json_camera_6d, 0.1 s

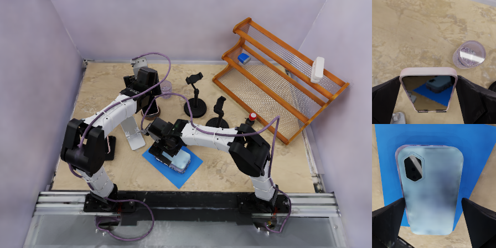R -61 123 972, -26 30 92, 52 -76 39, 87. L -183 -154 993, -20 -44 87, 97 -23 11, 81. Camera 957, 1 -48 -88
{"right": {"position": [-0.061, 0.123, 0.972], "rotation": [-0.813, -0.581, -0.046, 0.520, -0.758, 0.394], "gripper": 0.087}, "left": {"position": [-0.183, -0.154, 0.993], "rotation": [-0.150, -0.868, -0.473, 0.968, -0.225, 0.106], "gripper": 0.081}}

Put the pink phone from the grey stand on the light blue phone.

{"right": {"position": [-0.062, 0.110, 0.941], "rotation": [-0.783, -0.609, -0.125, 0.521, -0.752, 0.403], "gripper": 0.089}, "left": {"position": [-0.183, -0.186, 0.966], "rotation": [-0.148, -0.869, -0.473, 0.972, -0.215, 0.091], "gripper": 0.062}}
